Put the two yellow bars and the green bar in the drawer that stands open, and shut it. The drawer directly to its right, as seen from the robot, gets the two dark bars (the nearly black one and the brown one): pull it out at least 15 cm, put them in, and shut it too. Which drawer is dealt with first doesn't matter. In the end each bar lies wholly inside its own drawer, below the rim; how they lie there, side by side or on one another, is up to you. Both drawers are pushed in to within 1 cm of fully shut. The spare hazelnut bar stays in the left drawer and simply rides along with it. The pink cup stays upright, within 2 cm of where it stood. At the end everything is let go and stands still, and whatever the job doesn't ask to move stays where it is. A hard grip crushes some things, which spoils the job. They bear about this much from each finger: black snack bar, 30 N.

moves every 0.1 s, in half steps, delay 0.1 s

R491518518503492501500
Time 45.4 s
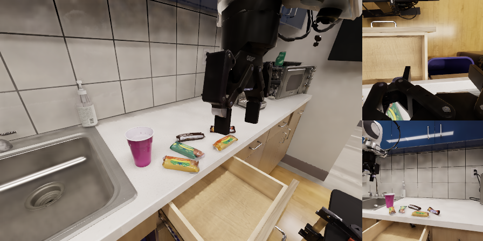C525 R523530302501598481424489436087e620433253

R483534534505484502500
R472552555505476502500
R468564570507472501500
R466566575509472500500
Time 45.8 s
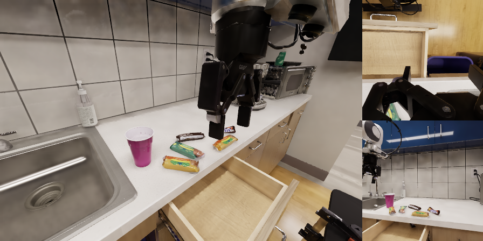C525 R520536306501599483430489429087e616433256

R463564581510470502500
R459562583510470502500
R461558582510470502500
R460558585510470502500
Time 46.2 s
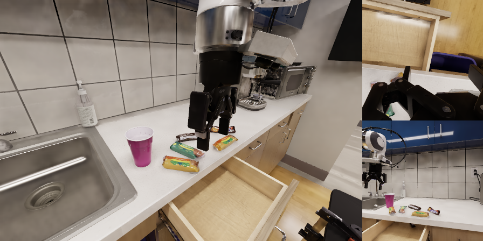C525 R516546316501599488441491420087e608434263

R460560585510468502500
R459558583509468500500
R459560583509468500500
R458560586510468502500
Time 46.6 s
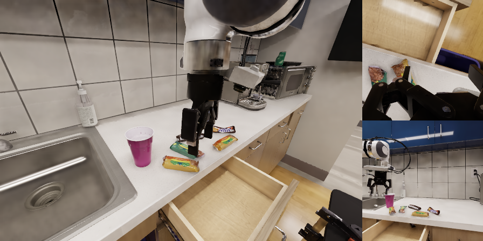C525 R511555325502600492453493412087e600436271

R457560584508470503500
R460556580508472503500
R464550574507474501500
R467542566507476501500
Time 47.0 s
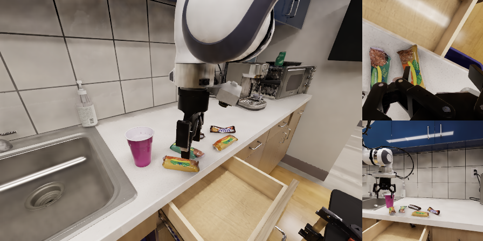C525 R507564334501600495466495406087e592440278

R471534557507480501500
R475526551507484501500
R480516542507488501500
R485512538507490501500
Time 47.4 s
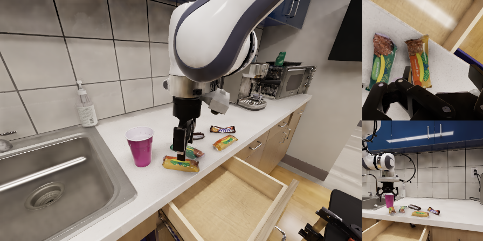C525 R503569339501600497473497404087e588443283

R486510535505490502500
R487510535504490500500
R488510536504490500500
R488510536504490500500
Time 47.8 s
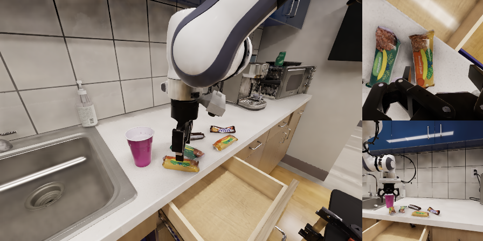C525 R502571341500600497477498403087e586444284

R487510535505492502500
R489506529505494502500
R492504526504494500500
R495500522504496500500
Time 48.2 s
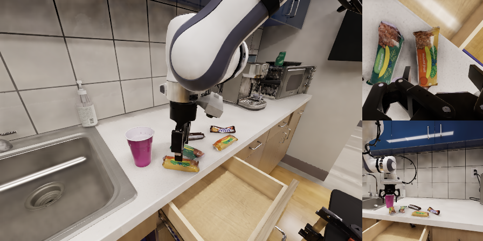C525 R501573343500600498479498402087e585445286

R494498520
R496496520
R496496520
R497498517
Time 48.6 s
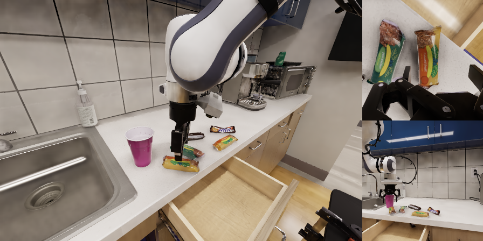C525 R501572344500600499479499402087e585446286

R497500512
R499502507
hold
hold
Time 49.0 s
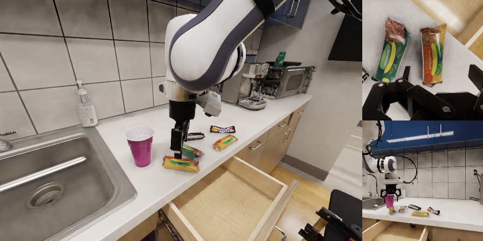C525 R501572346500600500480500402087e584446286

hold
hold
hold
R493516508500504500479
R485534516500508500479
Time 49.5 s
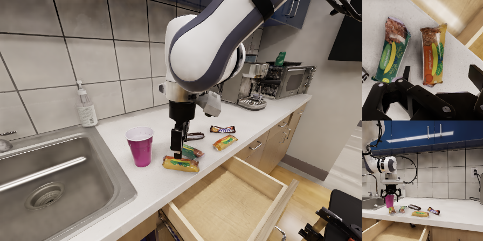C525 R501573346500600500480500402085e583447287

R485564516500508500482
R488588512499508498492
R492574506499506498500
R492562502499506498500
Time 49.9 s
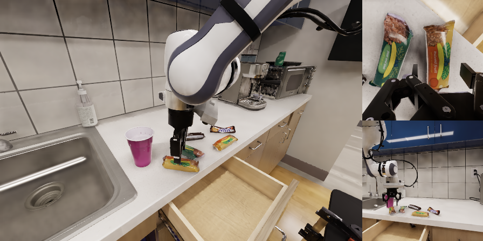C525 R500582348500600499479499402067e580450290

R492546502502506499500
R494528501502506499500
R496516500502506499500
R496506500502506499460
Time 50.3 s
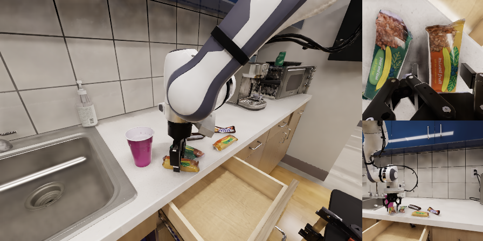C525 R499589348500600499479499402067e577453293

R497500499502506499460
R497500499502506499460
R497500499502506499460
R499500498502506499460
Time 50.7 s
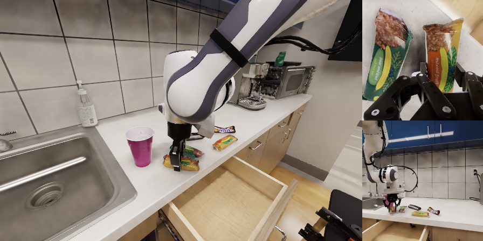C525 R499588348500600499479499402043e577453293

R498502496502504499460
R498500496500504500460
R500500496500502500460
hold
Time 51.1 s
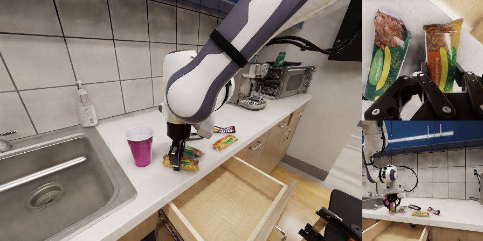C525 R499588348500600500477500403043e577453293

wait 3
R501484497
R501468497
R501438497
R502410499
R505406496
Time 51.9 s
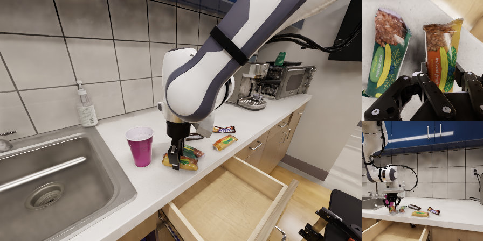C525 R498585349499600501477501403043e578452292

R508412494
R508440490
R509464487
R509480487
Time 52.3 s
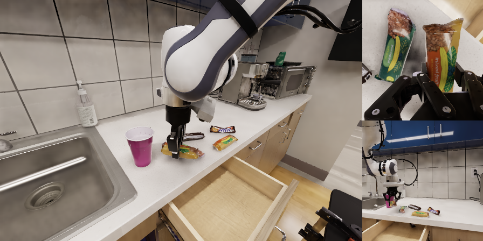C525 R498576349499600502477502403043e581449289

R509486487
R508488488
R508488488
R506486489
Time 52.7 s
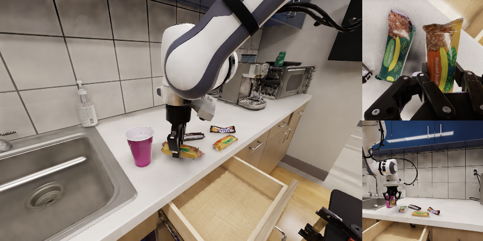C525 R498576349500600501477501403043e581449289

R502486490
R501490493
R503496497
hold
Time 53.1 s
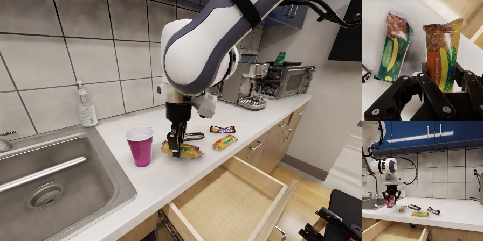C525 R498574348500600500476500403043e582448288

R504504500
R503504501
hold
hold
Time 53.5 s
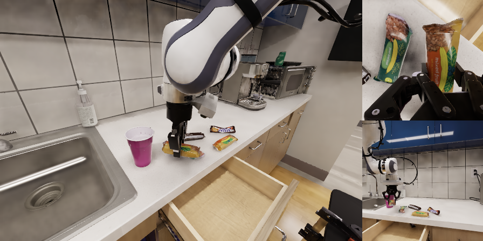C525 R499574348500600500476500403043e582448288

hold
hold
R517500485500506500490
R538500469500512500490
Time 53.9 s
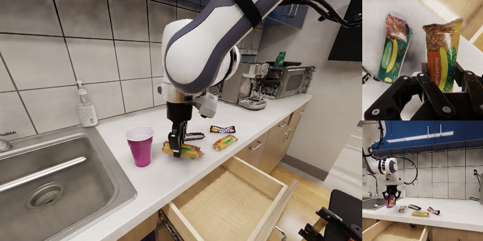C525 R499574347500600499476499403043e583447288

R559498451503520501490
R570494441503526501490
R578490435503528501490
R559488451503522503490
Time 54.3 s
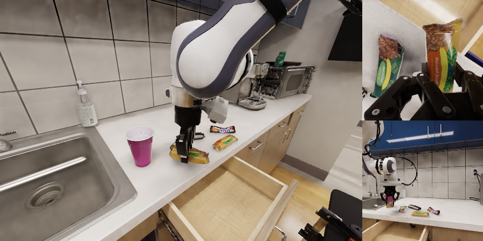C525 R508575340501600498468498405043e587444284

R561490450505524502490
R561492447505526502490
R569496439505530502490
R552496451503524503490
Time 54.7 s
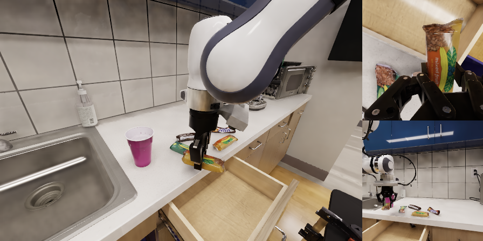C525 R517575333501600498459499409043e593439278

R550510450503526503490
R548524451503532503490
R552540450503536503490
R538560458503536503490
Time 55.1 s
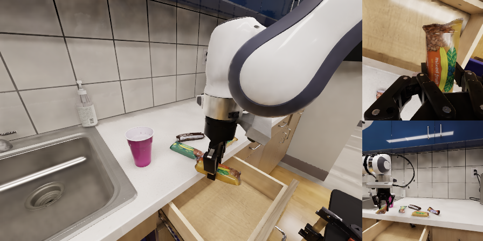C525 R526578326501600498448499415043e597437274

R526574470503536501490
R513586481503534501490
R501568493503526501490
R492578502503524501490
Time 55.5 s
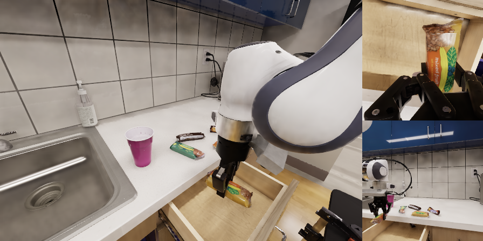C525 R531588321500600499435499424043e595438276

R487586506503524501490
R486600509504526498490
R488584508504520498490
R485590511504516498490
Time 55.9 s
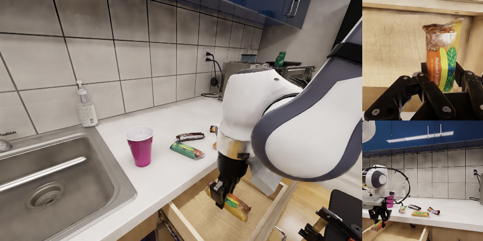C525 R532599320499600498427498431043e589442281

R479592516504512498490
R476596520504510498490
R476586520504506498490
R478580519
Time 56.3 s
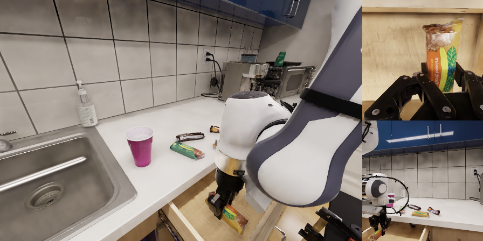C525 R532609320499600498424498435043e581448287

R478572519
R480564518
R480558518
R481552516
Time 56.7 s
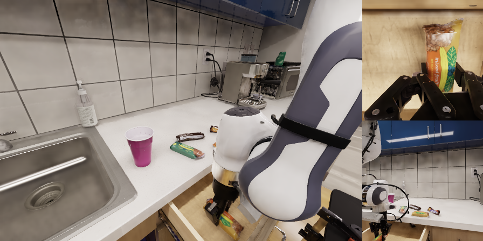C525 R531617321499600498424498435043e575454291

R483540515
R484536514
R486534513
R486534513
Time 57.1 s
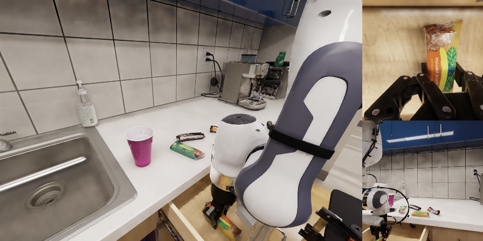C525 R530621321499600498424498435043e573457293

R486536513
R486532513
R486530513
R488524512504502498514
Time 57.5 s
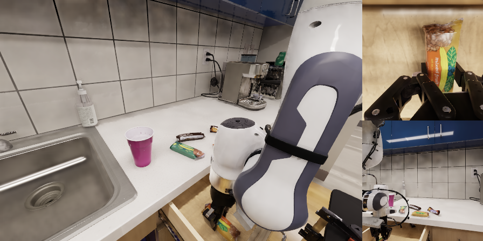C525 R530623321499600498424498435043e571458294

R488520512504502498514
R487518510504502498514
R487516510504502498508
R489518510
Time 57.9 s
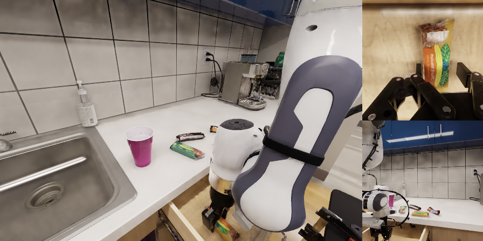C525 R530624322499600498424498435057e571460295

R491516509
R494514505
R495508504
hold
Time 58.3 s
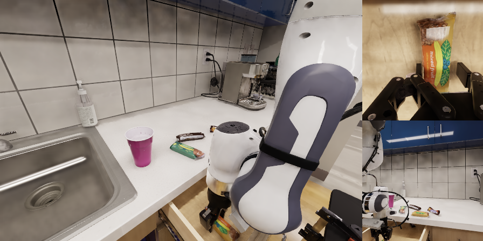C525 R529626323500600499423500436057e569461295

hold
R502496499
R502496499
R502496499
R502496499
R502496499
R502496499
R502496499
R502496499
R504496498
R502496499
R504496498
R504496498
R504496498
R504496498
R502470499
R502442499
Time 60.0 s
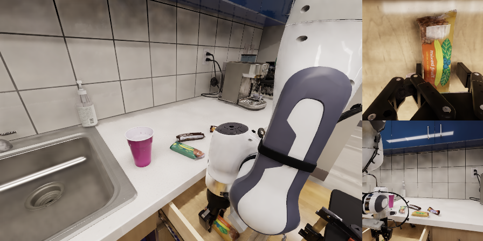C525 R529626323500600500423500436057e570460294

R502398499500496500500
R505364496499494498500
R508340494499488498500
R511328490497484499500
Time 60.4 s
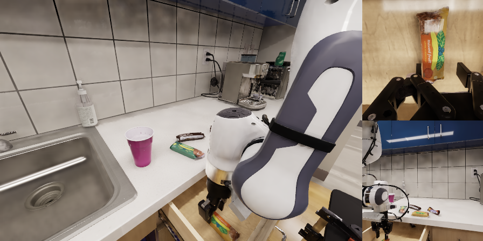C525 R527611324499600501424500435057e578451288

R514326491497482499500
R513328494497480497500
R498344519497480497514
R482358542497478499514
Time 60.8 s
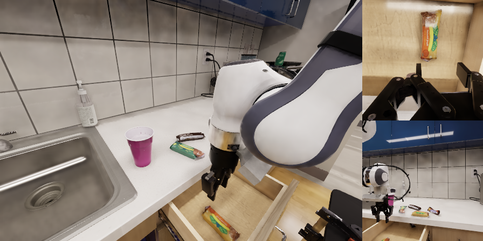C525 R527586326500600502430501429060e593440278

R467402562496480500511
R455440574494482501500
R447472580493484499500
R453496559493488499500
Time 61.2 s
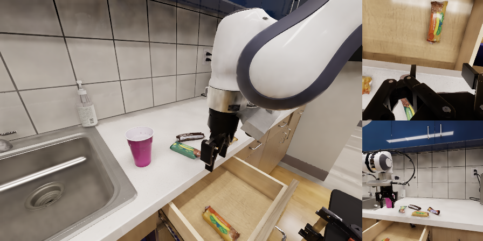C525 R525571336499600504436502423071e599437274

R446510565490488498500
R442518571490488498500
R437518582490488498500
R443518568491490500500
